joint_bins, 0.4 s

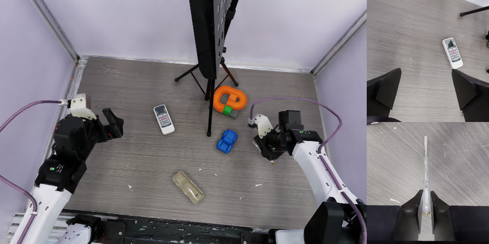R joints 0 94 64 -47 -12 -41, 314 -290 68, 23 21 -95, 68 -74 0, 13. L joints -6 59 50 -19 -3 -19, 335 270 217, 88 -3 -48, 11 -96 26, 87. Camera 61 6 892, 40 2 -92, 7 -100 1

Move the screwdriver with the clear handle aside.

111 168 164 127 124 110 0 128 128 128 128 128 128 255
